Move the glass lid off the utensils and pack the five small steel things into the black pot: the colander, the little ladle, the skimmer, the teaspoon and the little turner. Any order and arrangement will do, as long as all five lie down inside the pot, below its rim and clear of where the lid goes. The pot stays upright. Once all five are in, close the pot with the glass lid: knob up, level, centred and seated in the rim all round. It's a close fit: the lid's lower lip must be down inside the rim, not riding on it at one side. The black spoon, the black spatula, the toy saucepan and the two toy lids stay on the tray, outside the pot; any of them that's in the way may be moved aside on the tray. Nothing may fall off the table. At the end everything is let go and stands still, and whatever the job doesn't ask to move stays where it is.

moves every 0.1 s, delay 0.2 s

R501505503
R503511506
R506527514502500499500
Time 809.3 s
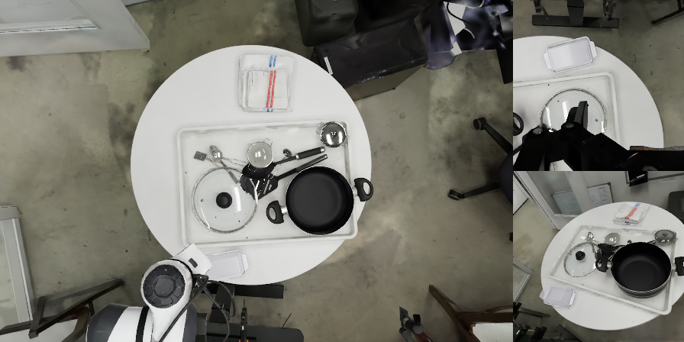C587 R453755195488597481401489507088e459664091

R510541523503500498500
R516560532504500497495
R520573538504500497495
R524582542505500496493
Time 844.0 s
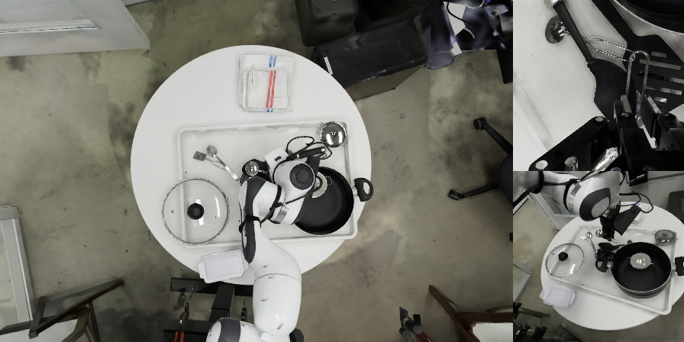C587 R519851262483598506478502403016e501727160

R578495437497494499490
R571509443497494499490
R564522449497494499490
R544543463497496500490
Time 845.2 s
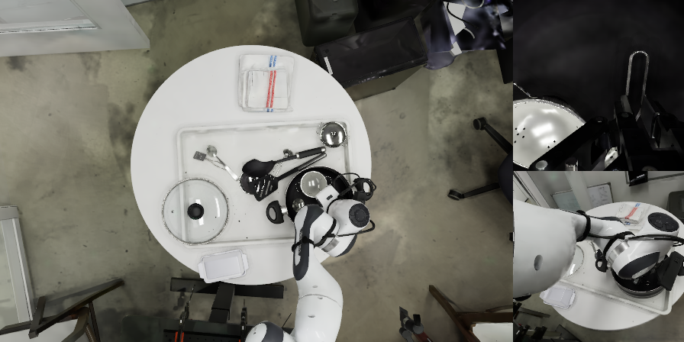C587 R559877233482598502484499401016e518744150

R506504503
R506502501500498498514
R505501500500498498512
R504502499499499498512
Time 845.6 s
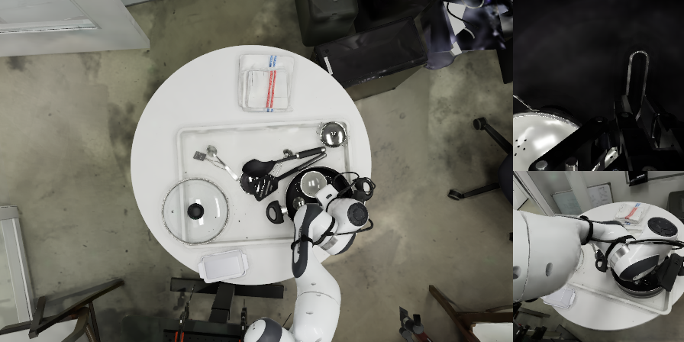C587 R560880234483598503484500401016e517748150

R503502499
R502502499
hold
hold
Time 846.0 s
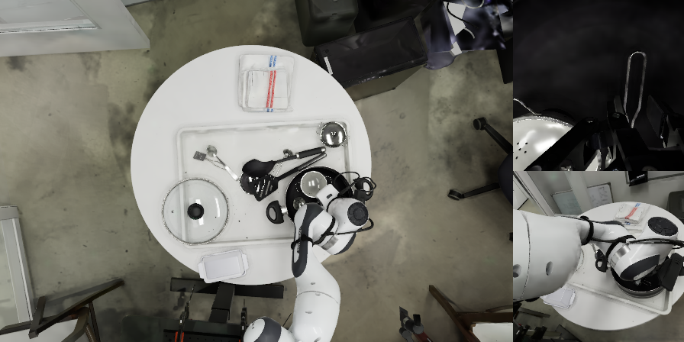C587 R561880234484599502485500401028e517749151

hold
hold
hold
hold
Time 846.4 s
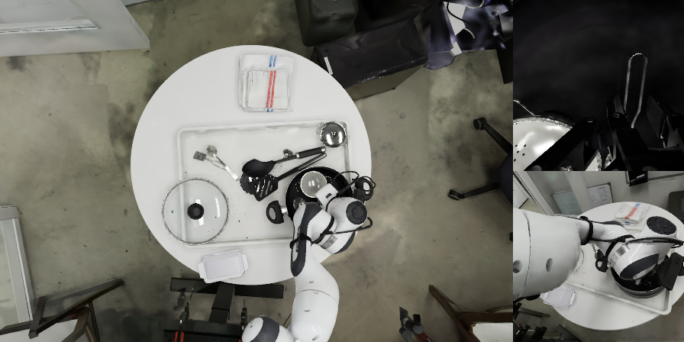C587 R561880234485599501486499401028e516749151

hold
hold
hold
hold
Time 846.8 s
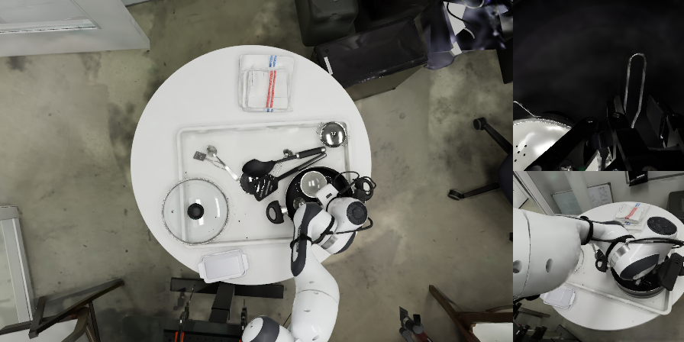C587 R561880234485599502485499401028e516749151

R498493500
R497488501
R493470502
R489452503
R478431504
R467415504
R448417505498505502500
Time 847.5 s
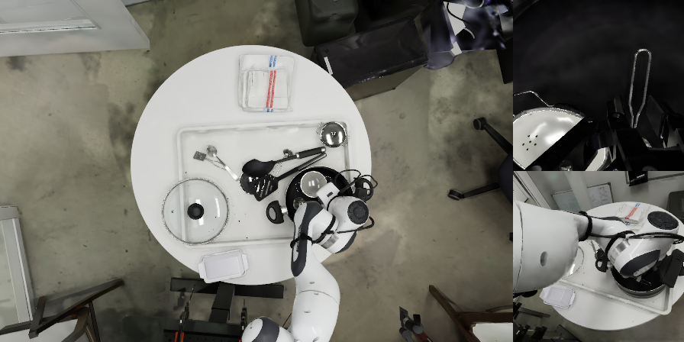C587 R561875237485599503486501401028e516744151

R432424504497511502500
R416447505497517502500
R407467507497521502500
R403485509497523502500
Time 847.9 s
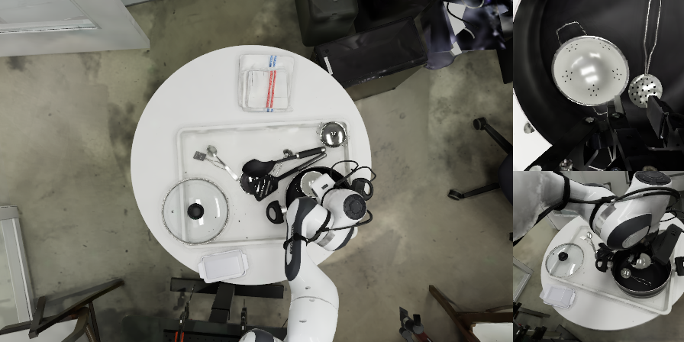C587 R550853245484599506482503402028e513728152

R404495510498524501500
R408505511498525501500
R412512512498526501500
R420523511498526500500
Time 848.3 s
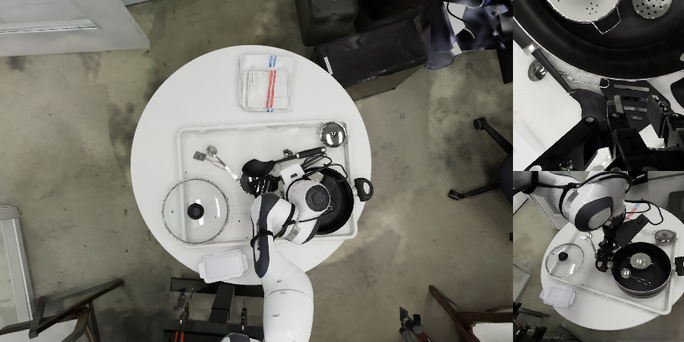C587 R522849253483598509462502407028e503718156

R427531512499526500500
R438538512499523500500
R447542511499521500500
R460538510500518500500
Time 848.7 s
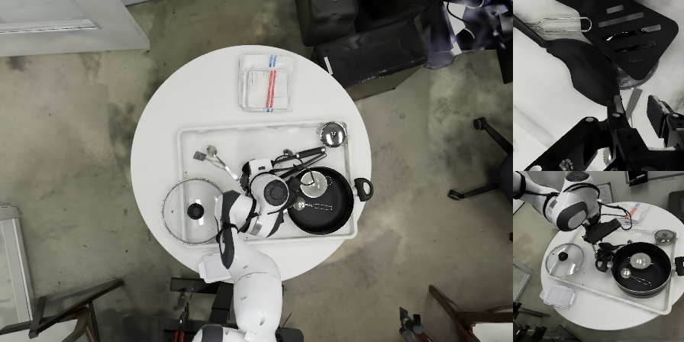C587 R497856259483598512442500419028e492719162

R469533511500515500500
R480523510500512500500
R487515509500509500500
R494507507500507499500
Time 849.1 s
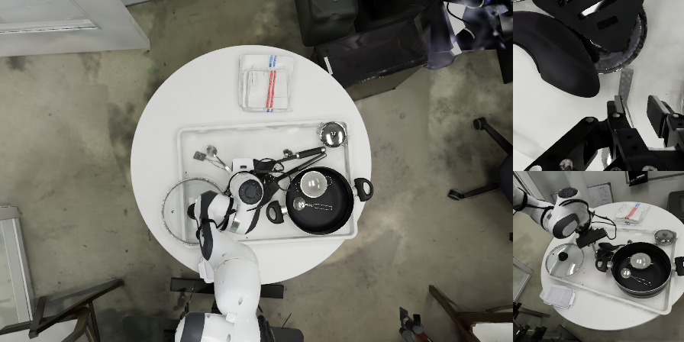C587 R483868261485598514430499428028e485726168

R498502505500505499500
R499500503500504499500
R499499502500503500500
R498500501500503500500
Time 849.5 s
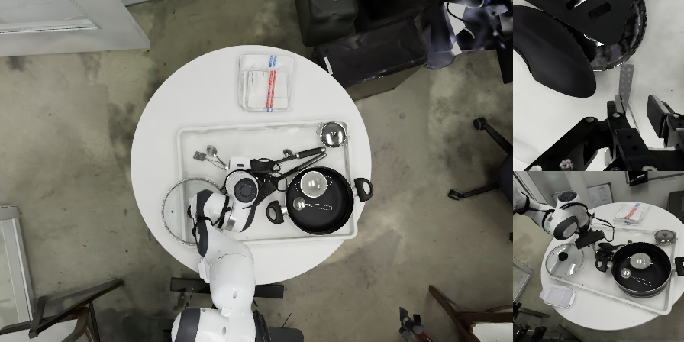C587 R481871263485598515427500431028e483729169

R497500500500503500500
R497500500
R498500500
R499500499
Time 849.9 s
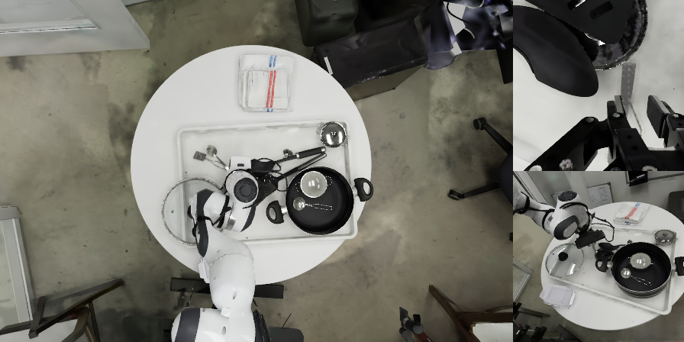C587 R481870264486598515426500433028e482729169

hold
hold
hold
hold
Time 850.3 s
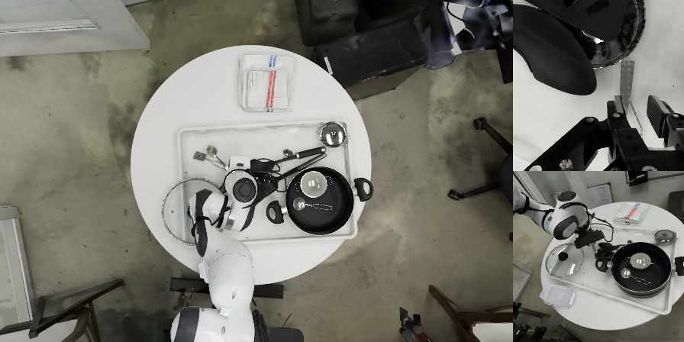C587 R481870264486598516425500434028e482729169

R500505499
R500511500
R499521502500501500500
R499530505
R500529506
R500525508
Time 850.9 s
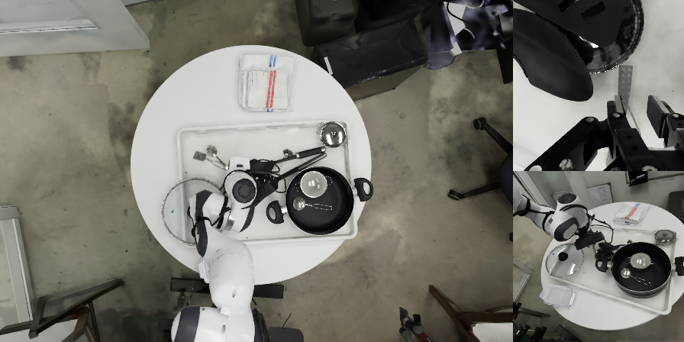C587 R480873263486598515425499434028e482731170

R501517508
R501511508
R502506508
R502504507
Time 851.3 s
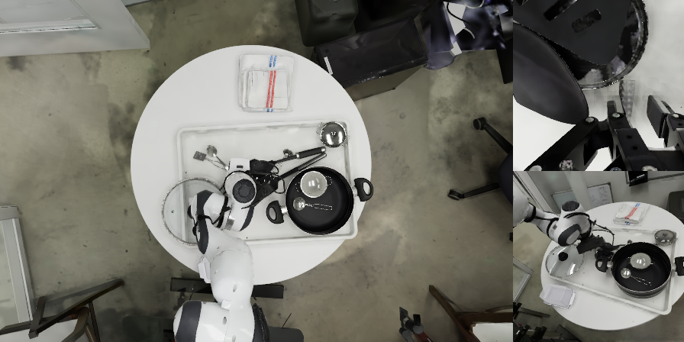C587 R480880263486598515425499434028e482737171

R501504506
R501504505
R501503504
R501502504
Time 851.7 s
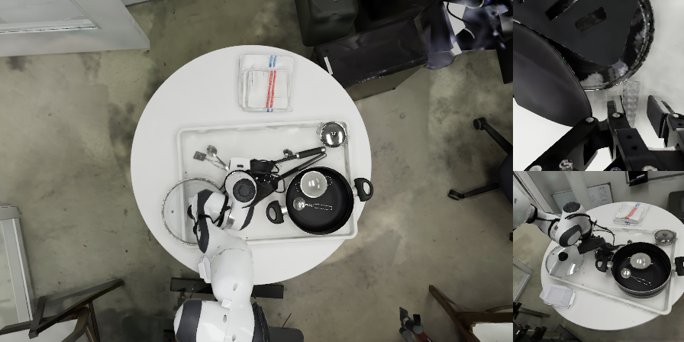C587 R480881263486598516425499434028e482739171

R501502504
R501502504
R501502504
R501502503
R500502501
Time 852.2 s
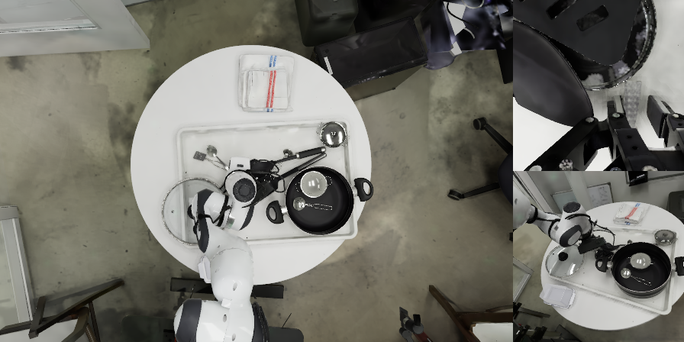C587 R480882264486598516425500434028e482739171

R500502500
R500502499
R500502498
R500502498
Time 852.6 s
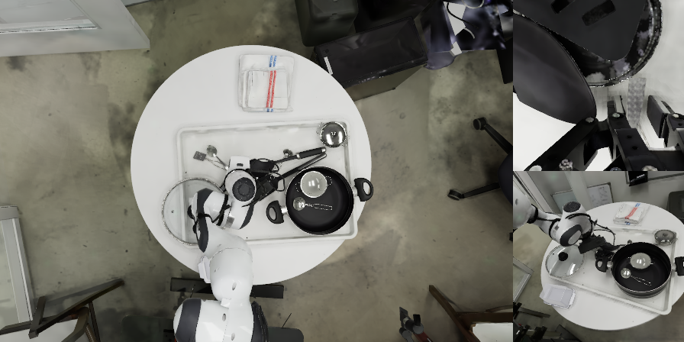C587 R480882265486598517425501434028e481740171

R500502498
R500502498
R500502498
R500502498
R500502498
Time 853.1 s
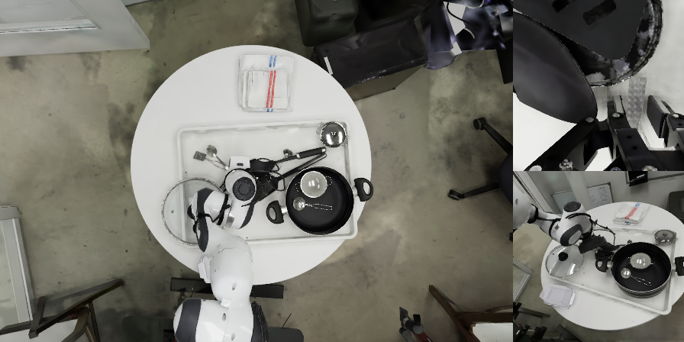C587 R480882265486598516425500434028e481740171

R500502498499500500473
R500502498499500500473
R500502498499500500475
R499499497499500500485
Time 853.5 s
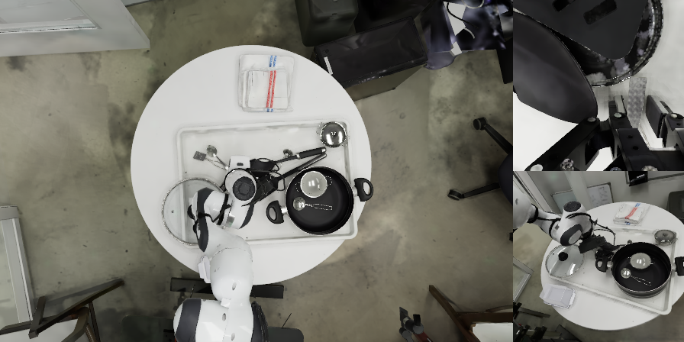C587 R480882265486598516425500434021e481740171

R499499497500500500487
R499500497500501500487
R499496497500501500487
R499493497
R499485497
R499478497
R499467497
R499457497
R499455496
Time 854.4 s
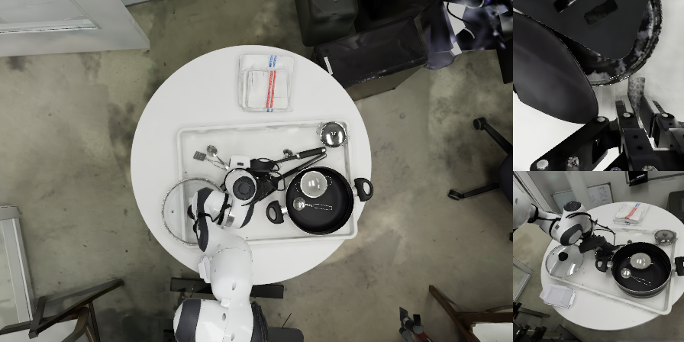C587 R481881265486598516425500434013e481739171

R498457494
R498466492
R498475491
R498480490
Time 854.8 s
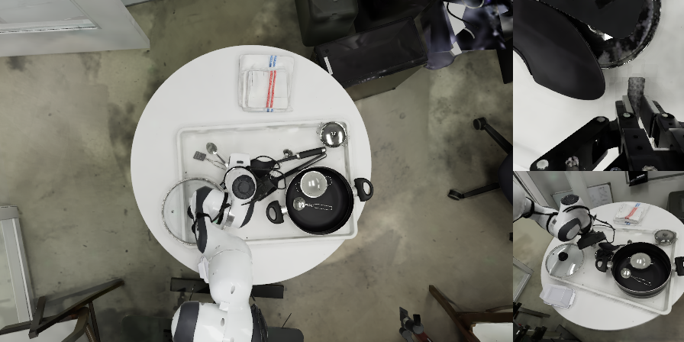C587 R481875267487598517425501434013e481735171

R498483491
R498483493
R498482494
R498483495
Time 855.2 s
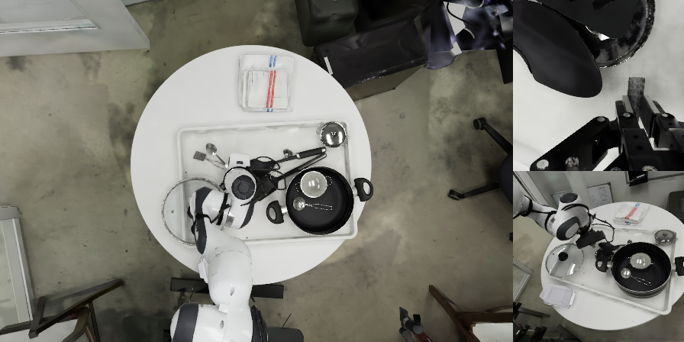C587 R481873266487598516425500434013e481733170

R498486494
R498492494
R499498495
R499503497
